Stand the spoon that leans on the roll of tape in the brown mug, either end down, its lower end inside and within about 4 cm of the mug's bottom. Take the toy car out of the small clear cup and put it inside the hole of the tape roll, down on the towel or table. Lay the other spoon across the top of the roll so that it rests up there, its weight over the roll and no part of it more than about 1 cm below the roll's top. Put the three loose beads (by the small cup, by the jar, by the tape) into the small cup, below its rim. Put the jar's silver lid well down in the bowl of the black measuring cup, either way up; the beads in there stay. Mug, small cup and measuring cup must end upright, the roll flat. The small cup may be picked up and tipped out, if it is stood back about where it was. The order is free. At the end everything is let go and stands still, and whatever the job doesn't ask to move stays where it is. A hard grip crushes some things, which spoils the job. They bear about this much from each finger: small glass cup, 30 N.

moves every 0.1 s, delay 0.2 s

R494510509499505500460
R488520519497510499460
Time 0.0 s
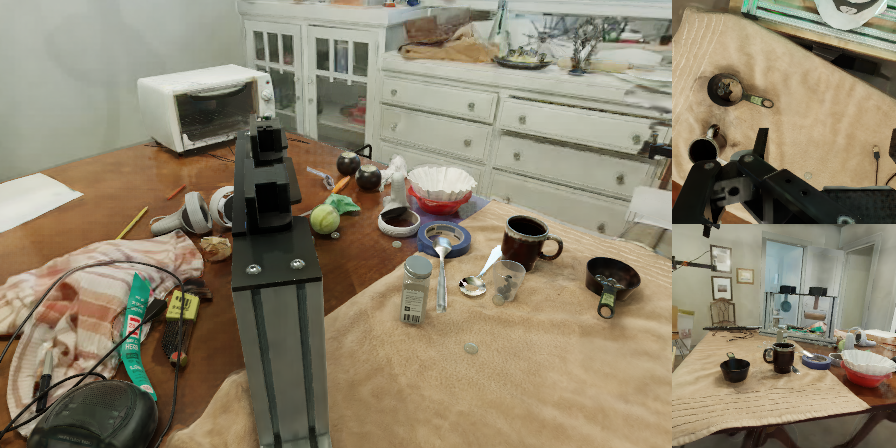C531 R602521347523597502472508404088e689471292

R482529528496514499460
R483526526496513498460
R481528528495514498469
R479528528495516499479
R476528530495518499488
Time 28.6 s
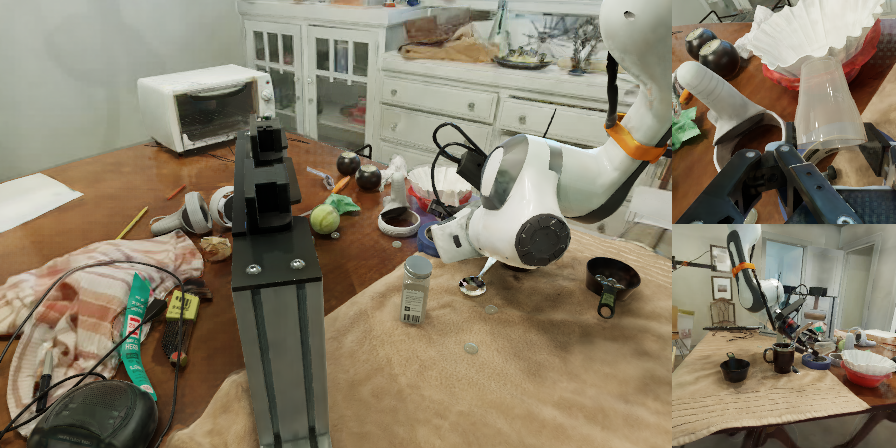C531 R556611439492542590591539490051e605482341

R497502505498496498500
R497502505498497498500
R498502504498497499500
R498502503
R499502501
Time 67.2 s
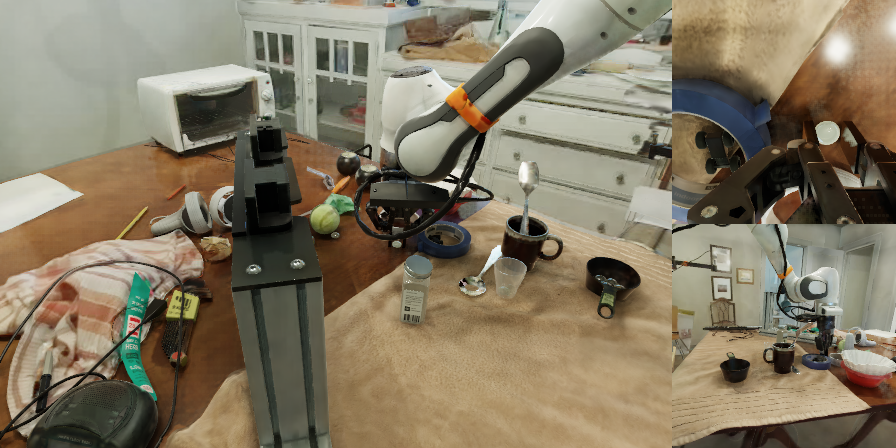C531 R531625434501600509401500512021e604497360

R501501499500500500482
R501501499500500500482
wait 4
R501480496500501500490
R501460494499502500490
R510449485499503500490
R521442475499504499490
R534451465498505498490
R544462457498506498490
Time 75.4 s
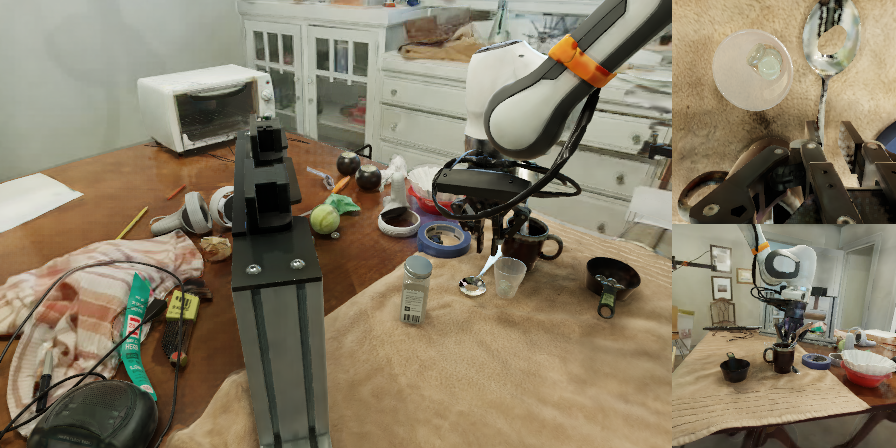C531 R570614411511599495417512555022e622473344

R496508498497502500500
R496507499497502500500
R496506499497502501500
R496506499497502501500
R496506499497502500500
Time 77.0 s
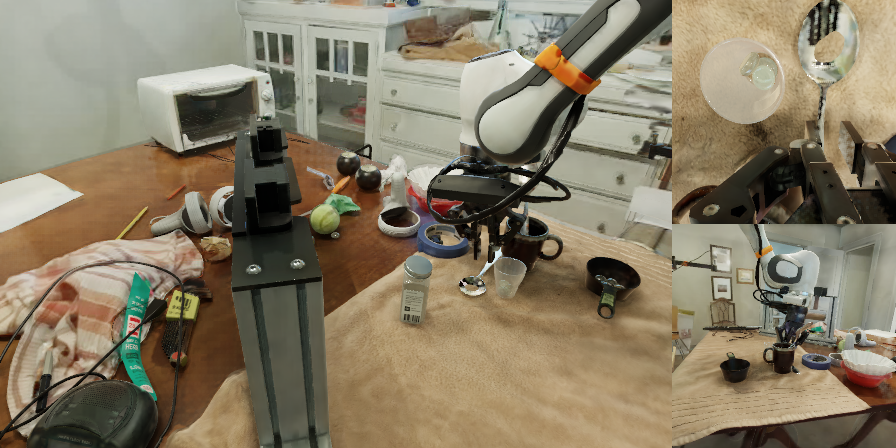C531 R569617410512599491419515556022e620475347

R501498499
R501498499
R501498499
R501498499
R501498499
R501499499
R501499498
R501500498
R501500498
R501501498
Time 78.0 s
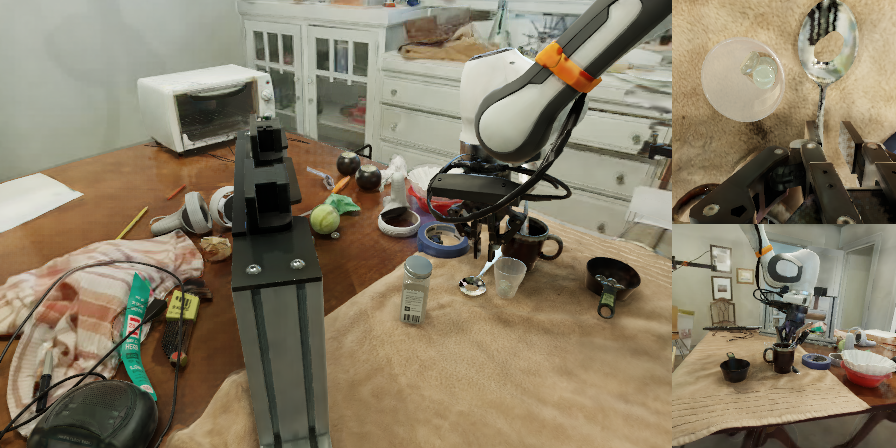C531 R569617411512599492419514556022e620475347

hold
hold
hold
hold
hold
R499506501
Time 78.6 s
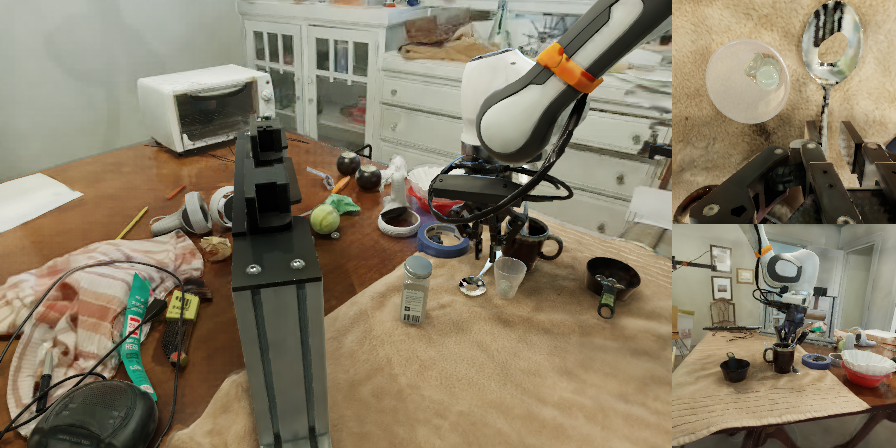C531 R569617410512599491419515556022e620475346

R500511500
R499511500
R499514501
R498516503
R497518504
R497519504
R497520504
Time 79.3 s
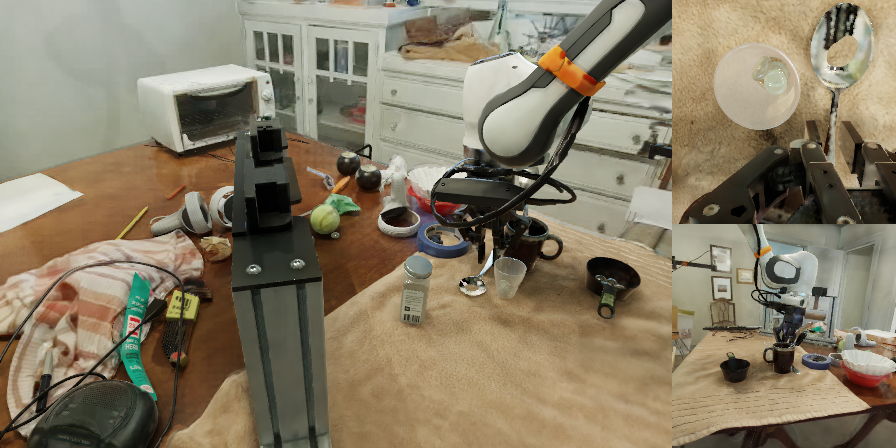C531 R570618408512599490419516556022e620475347

R497517504
R497516505
R496514505
R496513506
R496511506
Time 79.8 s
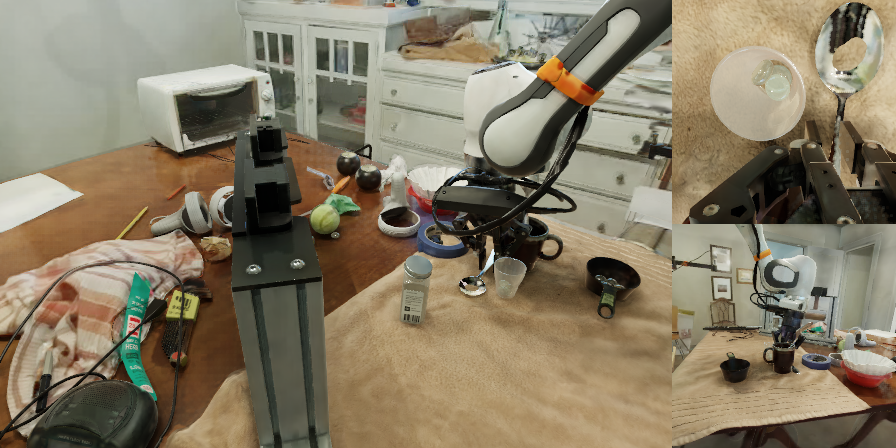C531 R571621408512599490419516556022e619476347

R496511506
R495510506
R495510506
R496509505
R497507504
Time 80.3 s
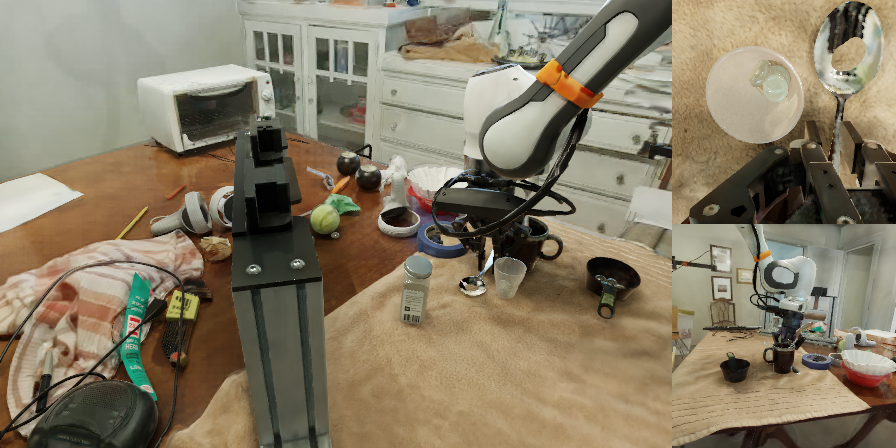C531 R571622408512599491419515556022e619476348

R498504504
R498501503
R498501503
R499501502
hold
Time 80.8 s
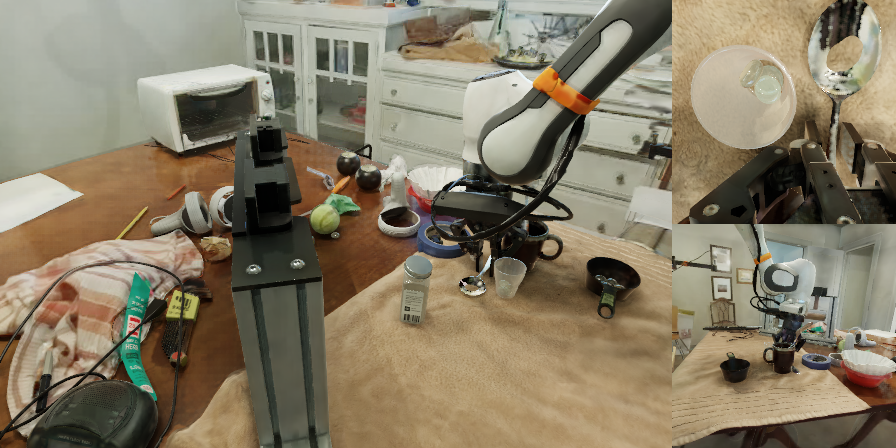C531 R570624409511599492419514556022e618477349

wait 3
R501502500
R501502500
R501502500500500500477
R501502500500500500477
R501502500500500500480
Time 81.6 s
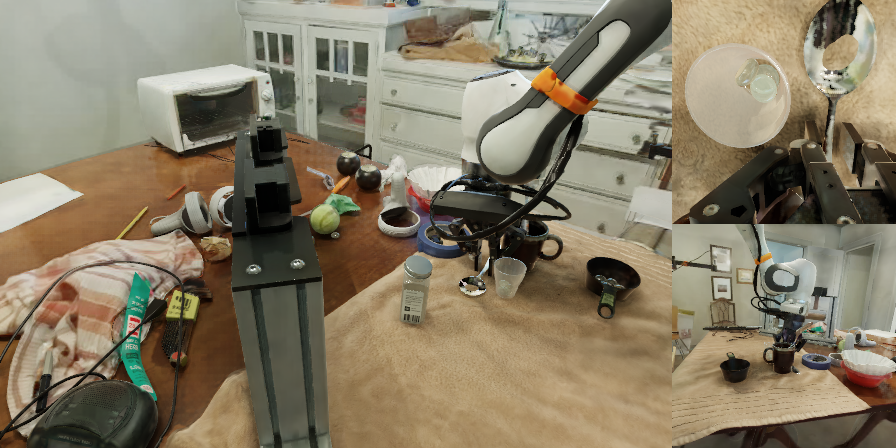C531 R570624409511599492418514556021e618477349

R502501499500500500490
R502501498500500500493
R502501498500500500493
R502501498500500500493
R502501498
R502501498
R502501498
R502501498
R498485501
R494469504
R489460515
R485451524500502500493
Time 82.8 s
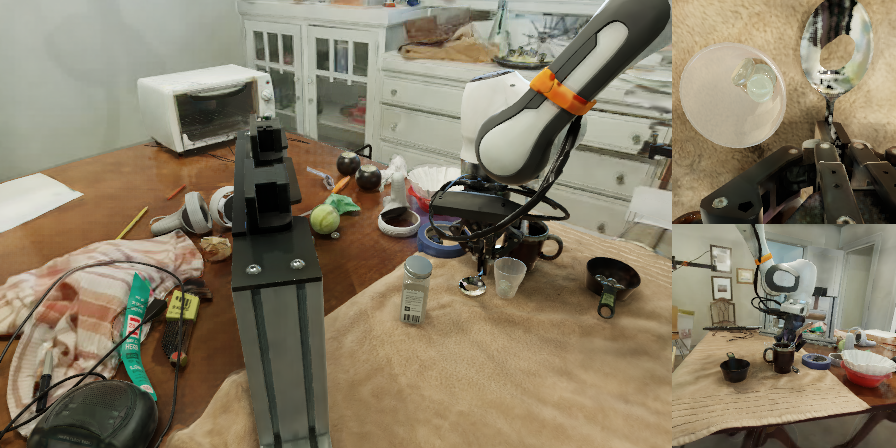C531 R569624410511599492418514556007e617478349

R483457535499503499493
R483467541499504499493
R484479545499505499493
R487489538499504499493
R488497535498503498493
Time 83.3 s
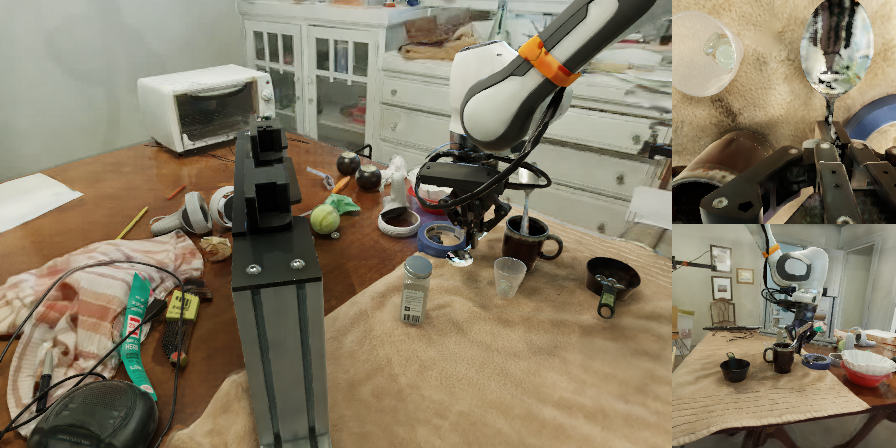C531 R564614420510599493420512559007e618478350

R488499530498503498493
R488498528498503499493
R489496525499502499493
R491493522
R492491518499502499493
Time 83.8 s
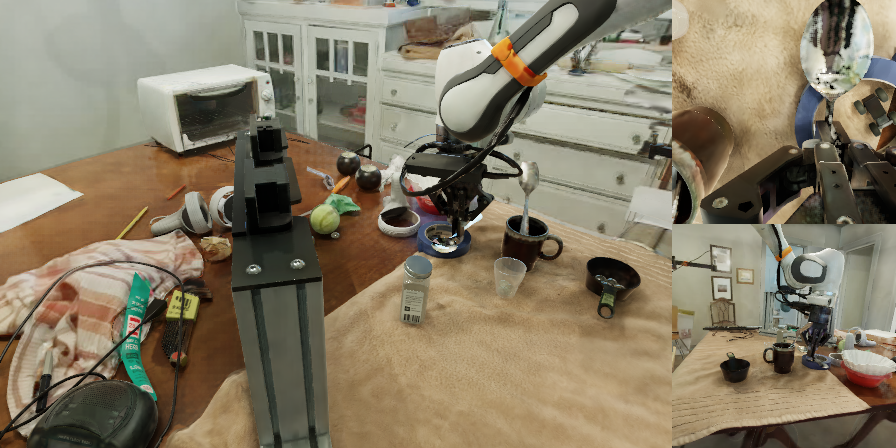C531 R561616431510599492422512562007e614484356

R493489513
R495491509
R497493506
R498495504
R498497504
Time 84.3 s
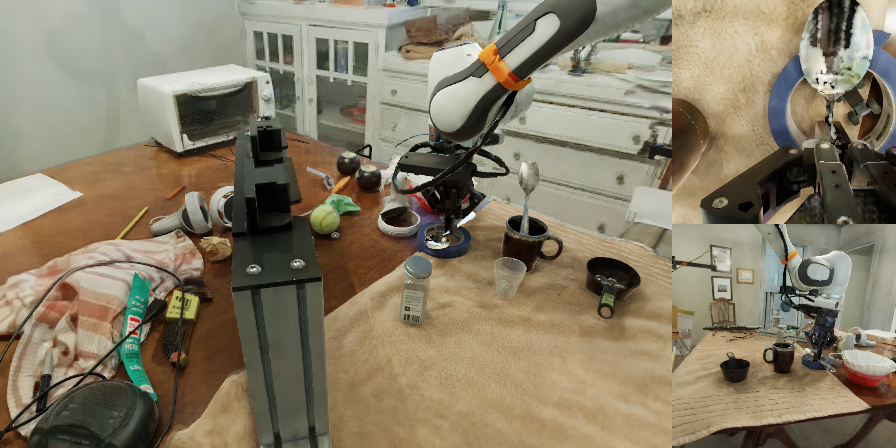C531 R559618435509599492423512563007e612488359

R498499504
R498499504
R498499504
R498499504
R498499504
R498499504
R498499504
R498499504
R498499504
R498498504499500499515
R498498504499500499515
R498498504499500499515
R498496504499501499506
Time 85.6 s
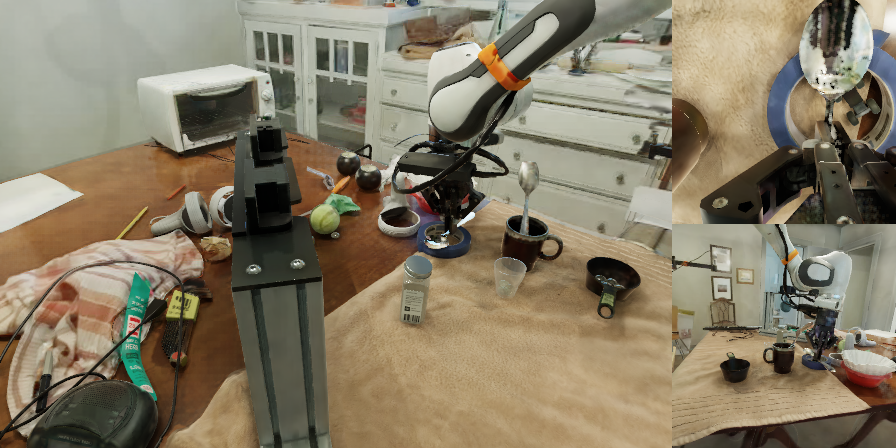C531 R559618435510599492423513563011e612489359

R498492504
R499490502
R500491500
R500495498
R501497497
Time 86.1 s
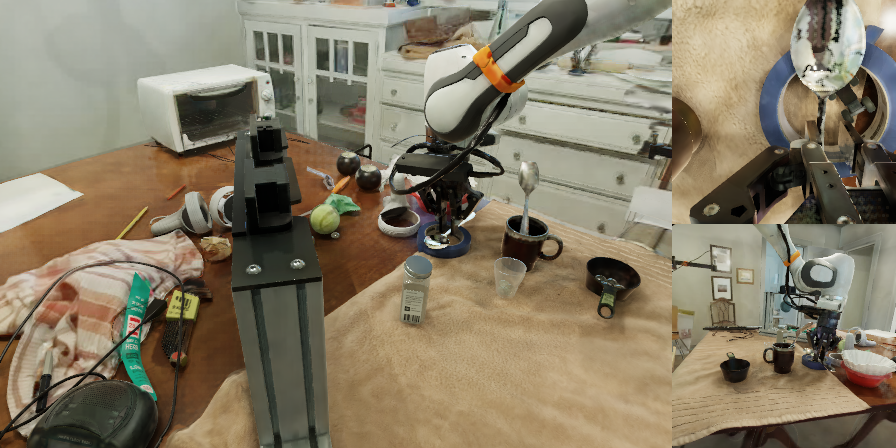C531 R558619437510599491423513563022e611490360

R502499497
R501499497
R499479493501497501500
R498460490501494501500
R492457477501491502540
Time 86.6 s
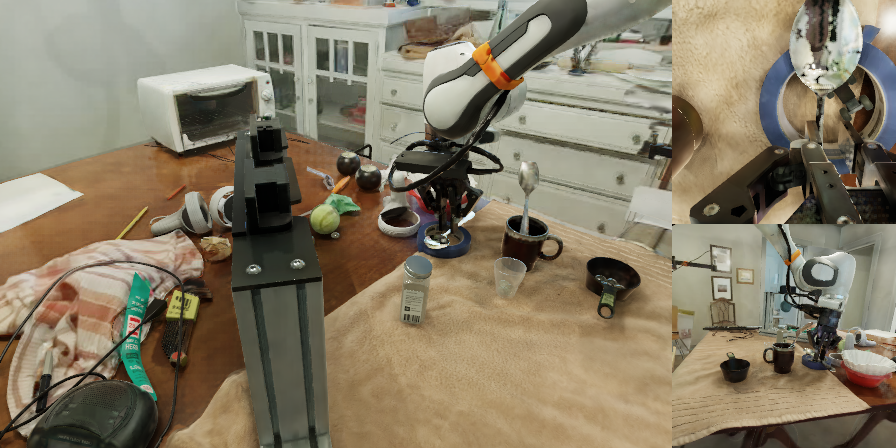C531 R558618437510599491423514563022e611490359

R488461464501489502540
R487472455502488502540
R487482449502487502540
R488487450502486502535
R488489453504486503526
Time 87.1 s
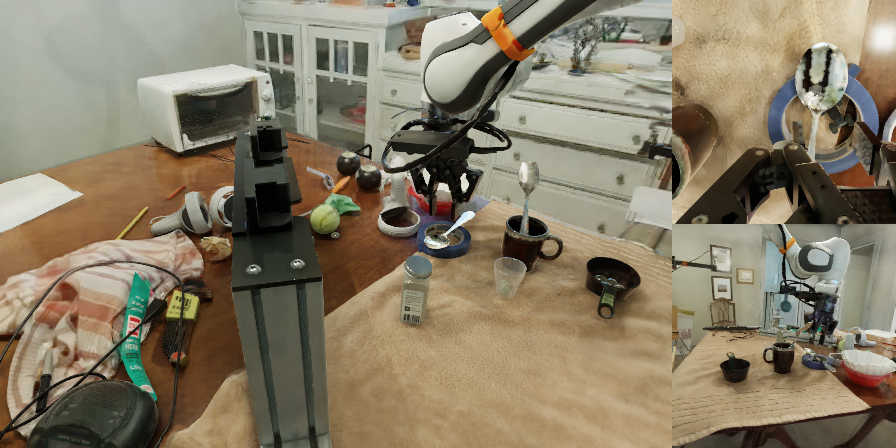C531 R552606429508599491418512556046e614483353

R493492468504489502518
R493492469505489503509
R491491468505489503500
R487490463505487504500
R491491471505490503500
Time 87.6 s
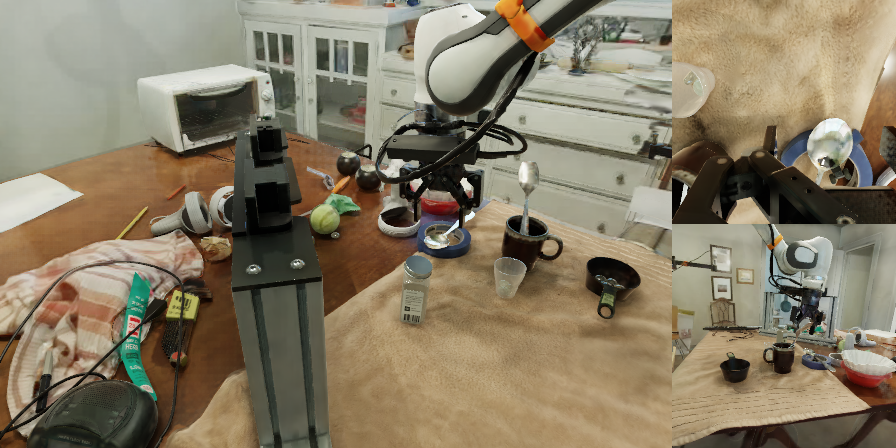C531 R546602414507599492412510546078e616477346

R490490469505489503500
R489490468505489503500
R487489463505487504500
R490492471505490503500
R490491470505489503500
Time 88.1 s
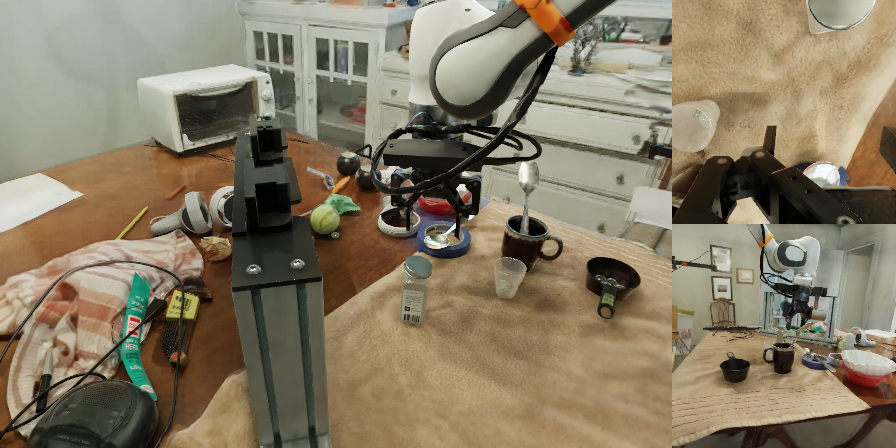C531 R540599401505600493407507537078e618473340

R489491470505489504500
R488491468505489504500
R490492472505490504500
R492498477505491503500
R494504482505492503500
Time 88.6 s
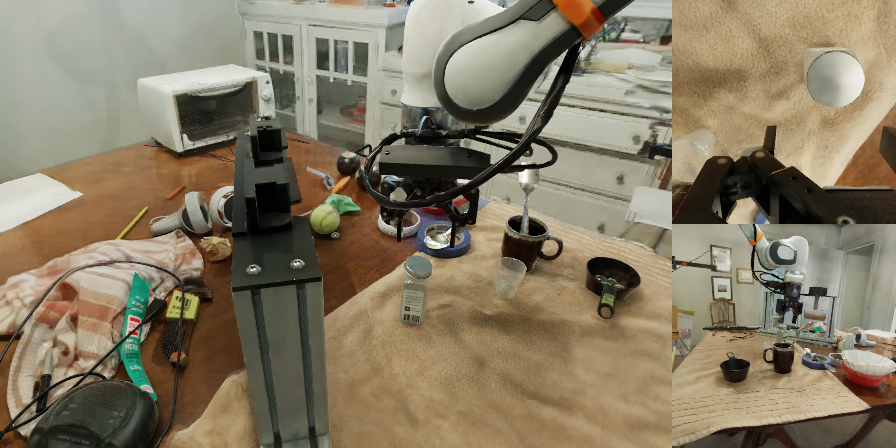C531 R535596388503600495404505527078e619470335

R496508487505493503500
R496509489504494503500
R497508491504494503500
R496506494504494503500
R498507497504495502500
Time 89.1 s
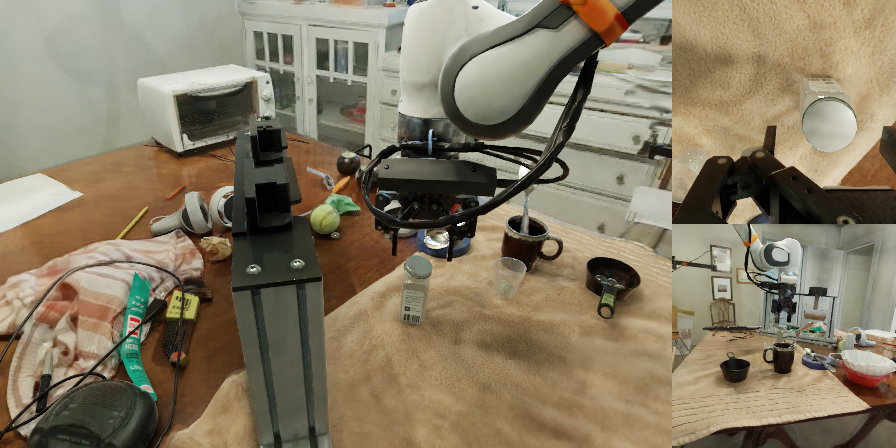C531 R532597381502600496402503521078e620470333

R500509500504496502500
R501510502504497502500
R500511502504497502500
R500509503504497502500
R499507503503497502500
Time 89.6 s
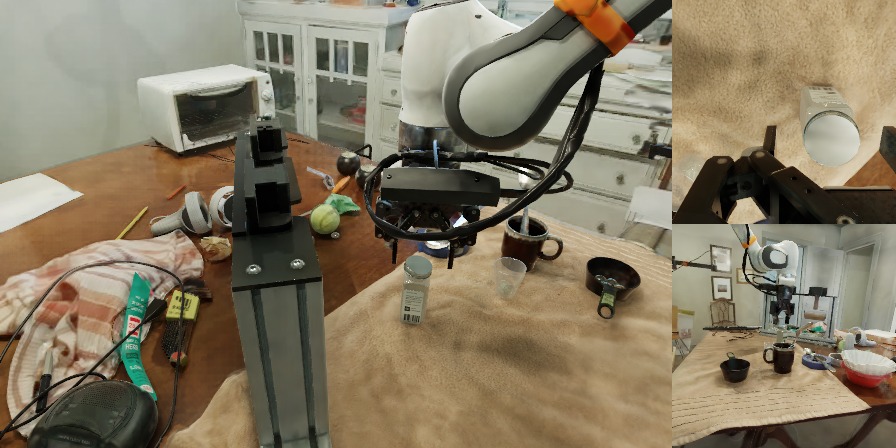C531 R532599379502600497402502519078e620469332

R498505504503497502500
R497505504503497502500
R497505504503497502500
R497505504503497502500
R498505503503497501500
R499504502
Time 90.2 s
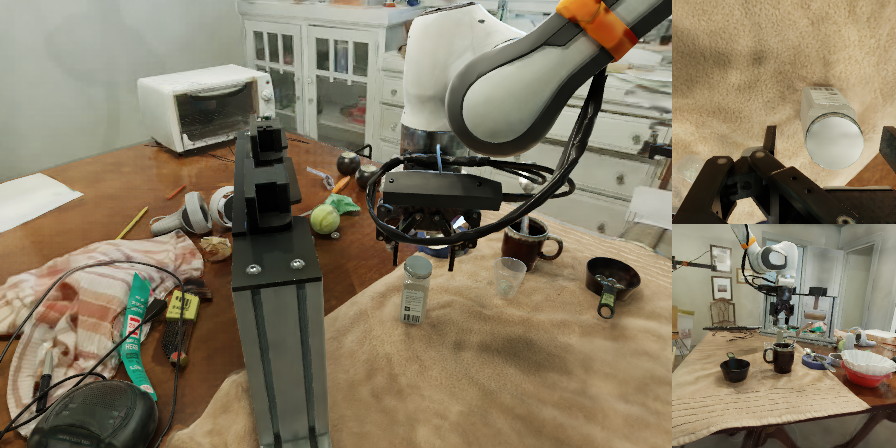C531 R532599379501600498402501518078e620470332

R499502501
hold
hold
hold
hold
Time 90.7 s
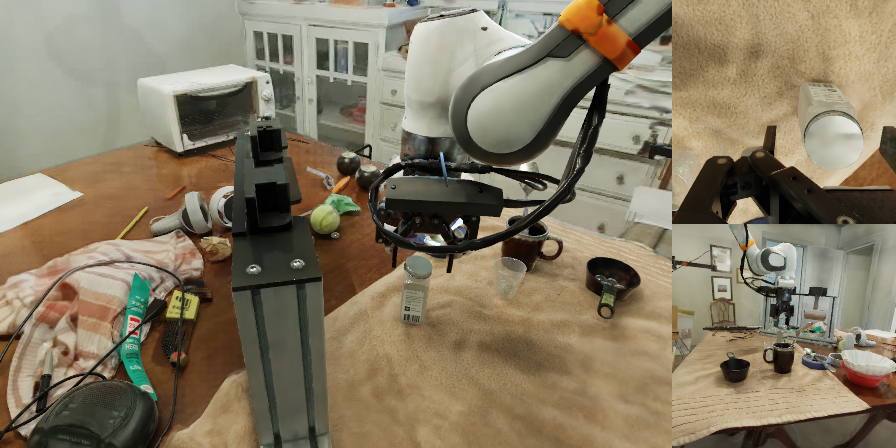C531 R532601380500600500401500516078e619470333

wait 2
R500499500500501500460
R500499500500501500460
R500499500500501500460
R500499500500501500460
R500499500500501500460
R500499500500501500460
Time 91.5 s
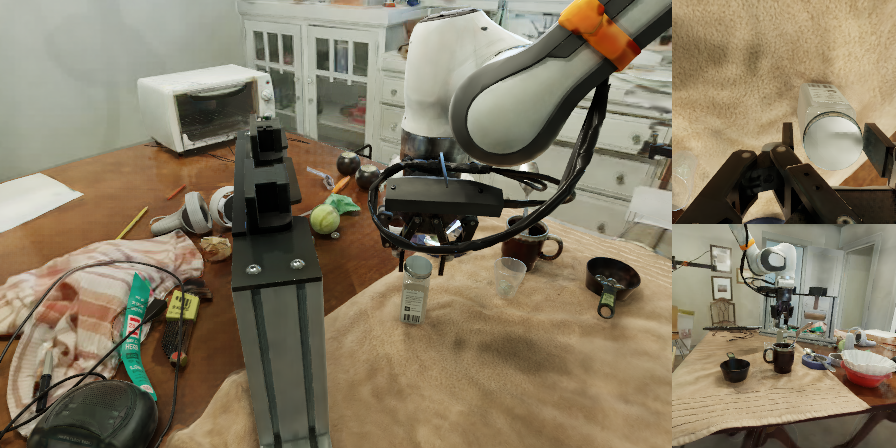C531 R532601380500600500401500516051e619470332

R500499500500501500460
R500499500500501500460
R500499500500501500460
hold
hold
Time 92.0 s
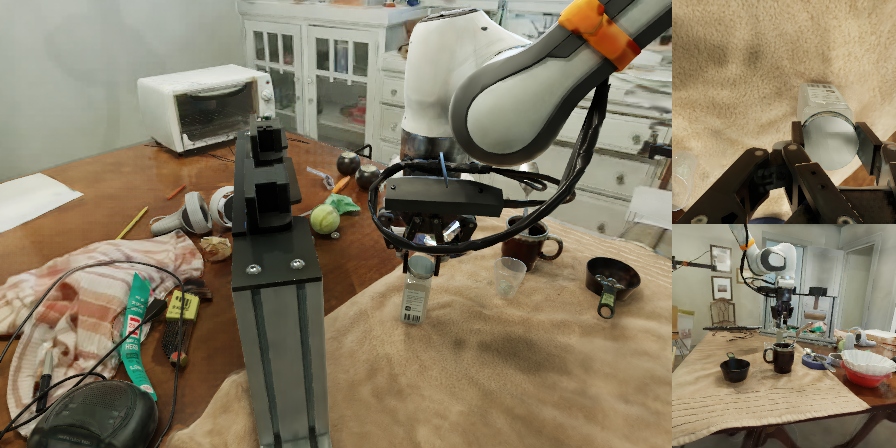C531 R532601380500600500401500516043e619470332

hold
hold
R503478500500498500490
R506458501500495500490
R521460503500493500490
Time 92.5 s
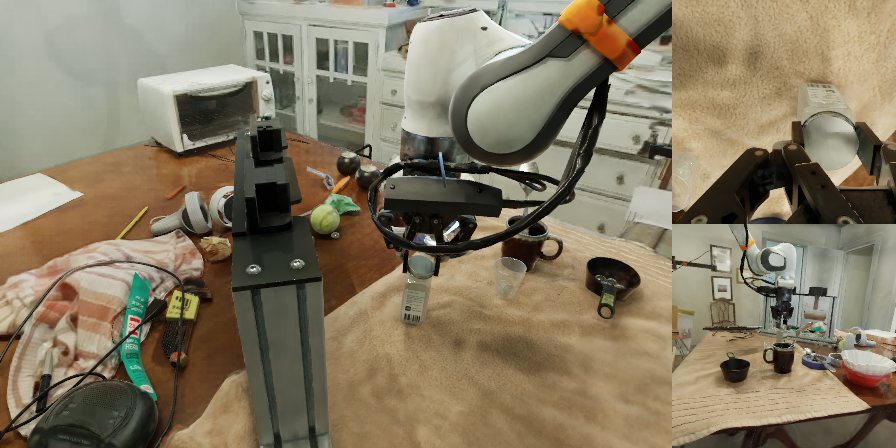C531 R532600380500600500401500517043e620469332

R538468504499490499490
R547483504499490499490
R556498503498490498490
R558506502498490499490
R558509502498490499490
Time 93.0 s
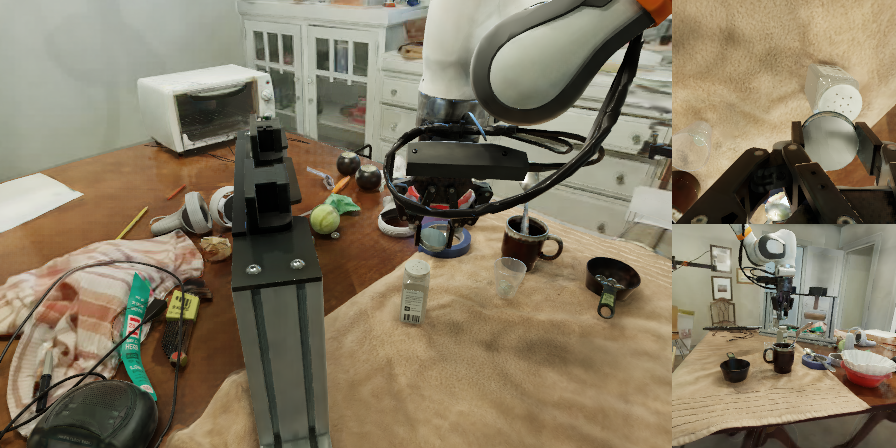C531 R538590383499600501401499511043e627466329

R545506500499491501490
R543506501499491502490
R544506501499491502490
R548507502499490502490
R541505502499492502490
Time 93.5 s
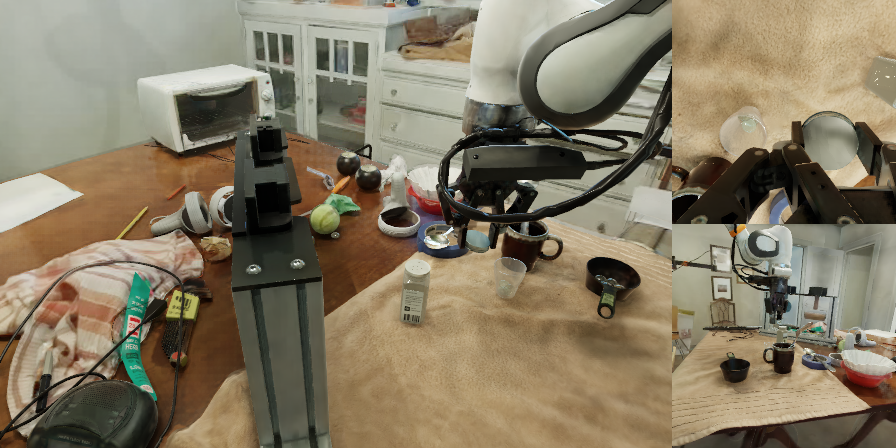C531 R555593386502600500400502502043e635463326

R542505502500491502490
R543505502500491502490
R548506503500490502490
R540505502500491502490
R542505503500491502490
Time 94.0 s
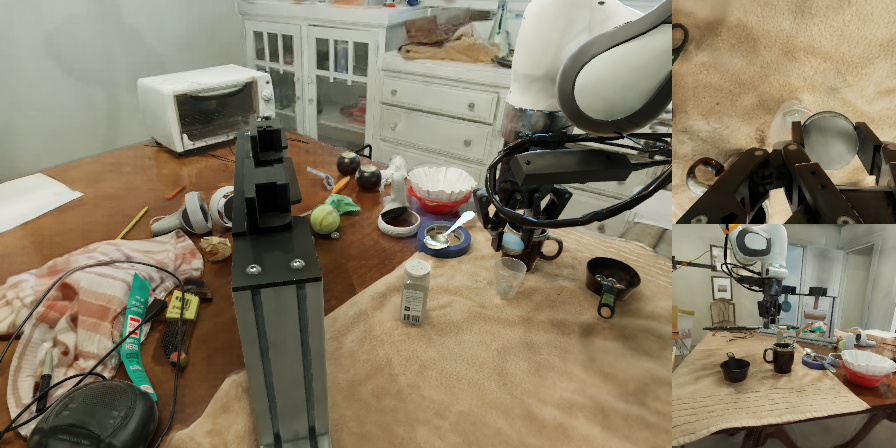C531 R570596388502600499400502494043e641462324

R544506504501490502490
R548507505501490502490
R541505504501491501490
R542505503501491501490
R543505504501490501490
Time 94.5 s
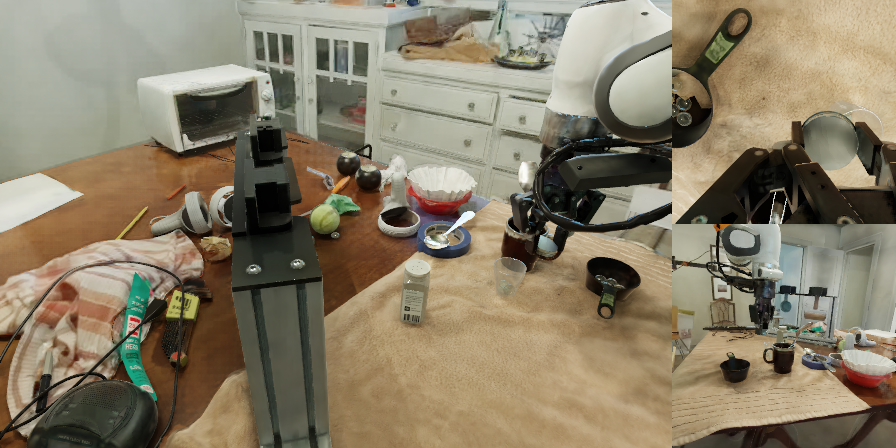C531 R585599391501600499401501486043e646461322

R547506505501489502490
R540505504501491502490
R541505504501491502490
R542506504501490502490
R546507505501489501490
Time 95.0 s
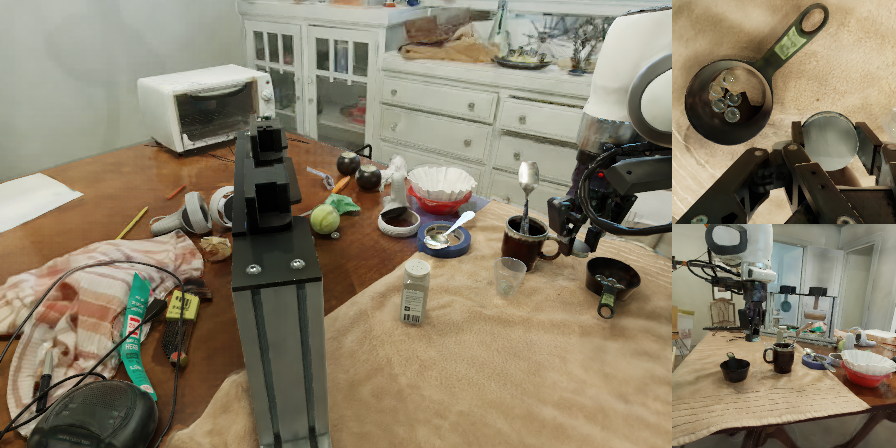C531 R599601393501600498402501478043e651460321

R539505504501491501490
R536513503501492501490
R531518502501492502490
R529522502501492502490
R523520502501493501490
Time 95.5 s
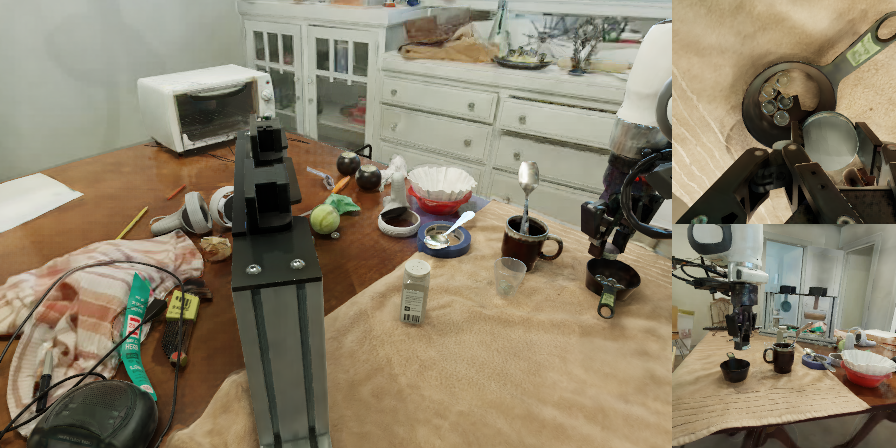C531 R613604396501600499404500470043e654460320

R515519502501495500490
R508517502501496500490
R505518502501496500490
R504520501500497500490
R504517501
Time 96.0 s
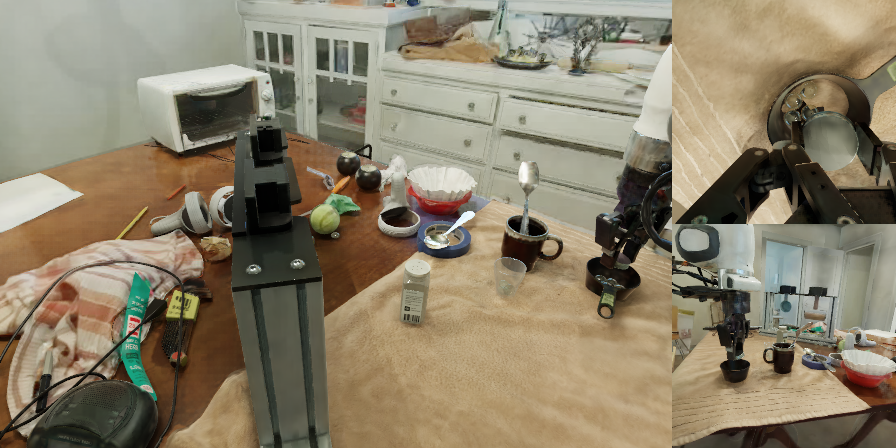C531 R619610396500600500406500467043e653460323

R503517501
R502515501
R501515501
R501513501
R501513500
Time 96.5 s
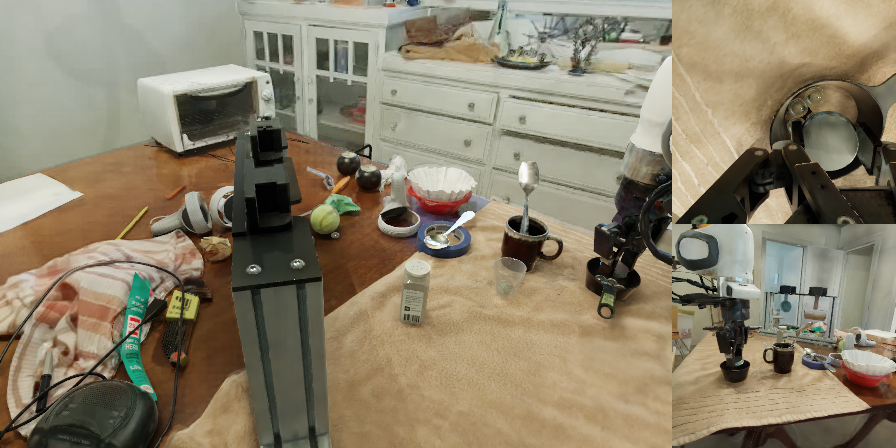C531 R620614396500600500406500466043e650461327

R502513499
R502512499
R502510499
R501507499
R501505499
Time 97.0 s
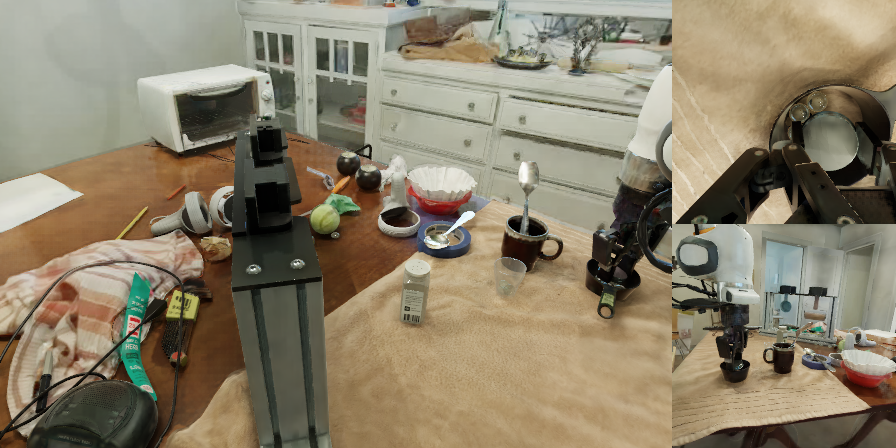C531 R620617396500600499406500466043e648462330

R501504500
R501504500
R501503500
R501502500
hold
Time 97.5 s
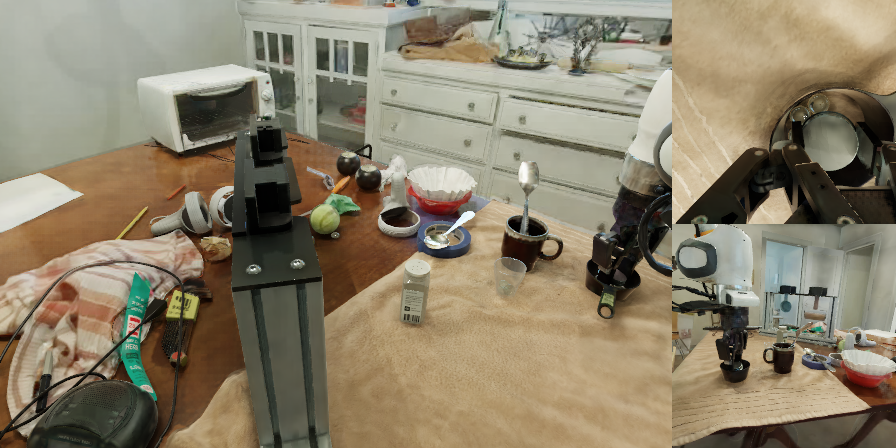C531 R620618396500600499406499465043e647462331

hold
hold
hold
R499499500500500500514
R499499500500500500506
R499499500500500500506
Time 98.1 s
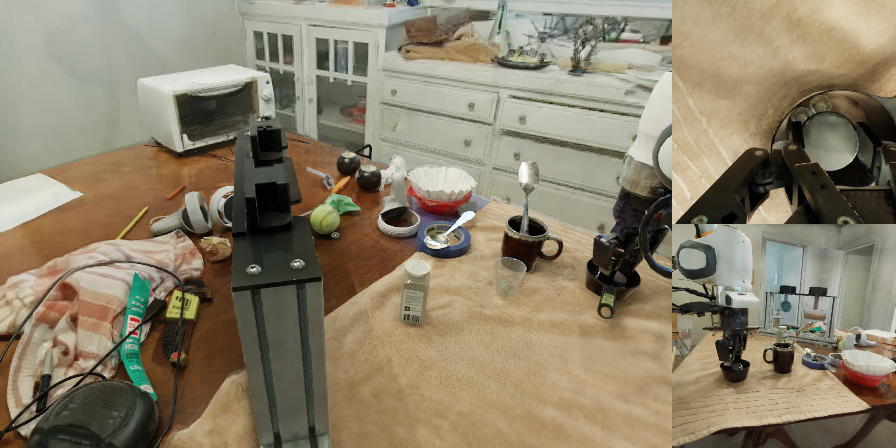C531 R620619396500600499407499464043e646462331

hold
hold
hold
hold
hold
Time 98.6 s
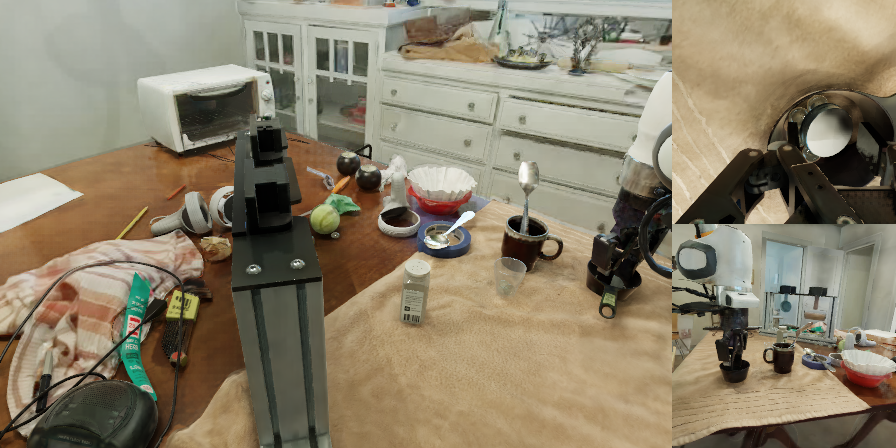C531 R620619396500600499407499464049e647462330

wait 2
R499478502
R499456503
R497436509
R496423514
R498429517500501500531
R500441517500501499531
R503464510500501498528
